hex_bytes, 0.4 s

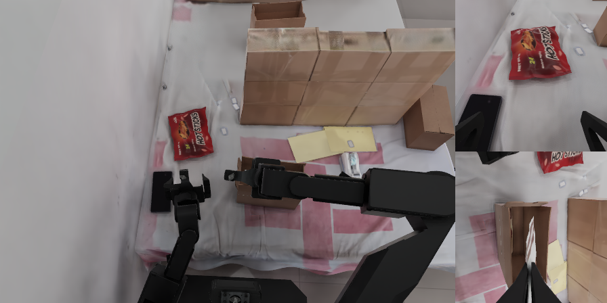R 86 869 337, -13 89 44, 10 -43 90, 2. L -132 1067 402, -10 50 86, 99 0 12, 99. Camera 1188, 0 90 43, 100 0 0

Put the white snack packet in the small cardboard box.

7E18808C78577F481FFFF80080080080080080000A
